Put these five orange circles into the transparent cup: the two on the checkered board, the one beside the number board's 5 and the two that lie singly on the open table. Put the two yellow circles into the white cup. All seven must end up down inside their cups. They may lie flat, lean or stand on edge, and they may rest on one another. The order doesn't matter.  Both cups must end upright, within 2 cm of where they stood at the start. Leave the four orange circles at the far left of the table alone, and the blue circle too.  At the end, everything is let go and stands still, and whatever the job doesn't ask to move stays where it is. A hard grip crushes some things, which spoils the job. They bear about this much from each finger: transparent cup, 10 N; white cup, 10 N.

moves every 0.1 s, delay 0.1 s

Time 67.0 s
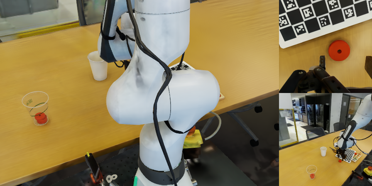C538 R492700498502600500531499405062e502542431

R500520502
R500516502
R499511502
R499506501
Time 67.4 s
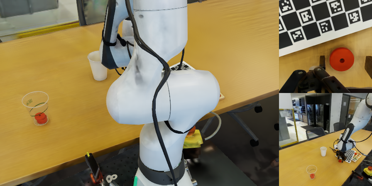C538 R492706499502600500532499405062e501546436

R499502501
hold
hold
hold
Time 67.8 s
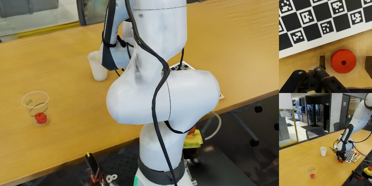C538 R492707499502600500532499405062e501547438

hold
hold
hold
hold
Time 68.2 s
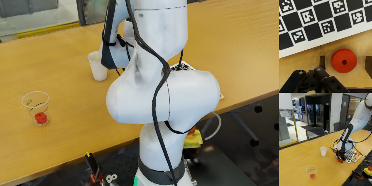C538 R492707499500600500532500405062e501547438

hold
hold
R500500499500500500460
R501500499500500500460
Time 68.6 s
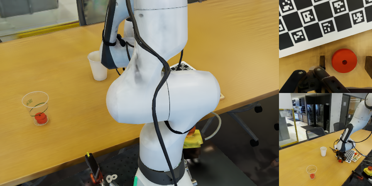C538 R492707499500600500533500405061e502547438

R501500499500500500460
R501500499500500500460
R500500499500500500460
R500500499500500500463
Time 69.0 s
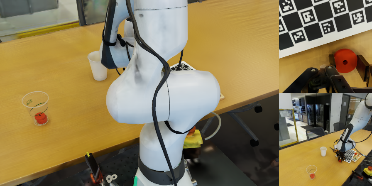C538 R492707499500600500533500405037e502547438

R500492499500500500463
R500485499500500500463
R489471495500501500490
R479459491
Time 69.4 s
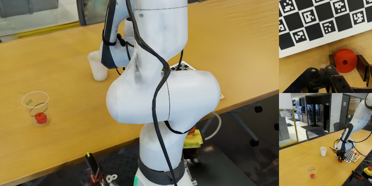C538 R492706500500600500533500405037e502546436

R459450482499507500490
R443445475499512500490
R431446469499519499490
R427449465498524499490
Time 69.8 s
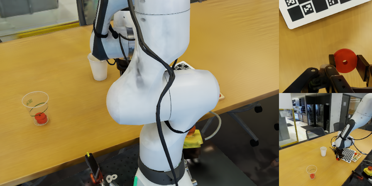C538 R480695498499600501527501404037e500541427

R427454465498530498490
R429459466499534498490
R429463468499537498490
R429466471499538497490
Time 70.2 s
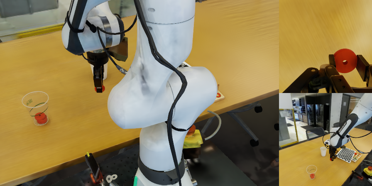C538 R455683489498600501498501400037e498536415

R427469474499537497490
R426471476499536497490
R425477477499532497490
R425481478499529496490
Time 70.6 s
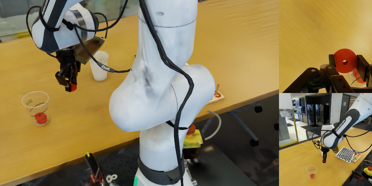C538 R431674480496600501463499407037e495536410

R430492481499523496490
R435501484499517496490
R451515491499511495490
R465524496499507495490
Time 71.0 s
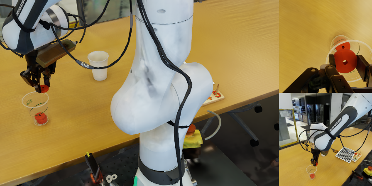C538 R410670472496600501444498417037e489537411

R481528502499505495490
R490527505500503496490
R494525507501502497490
R496523508502502497490
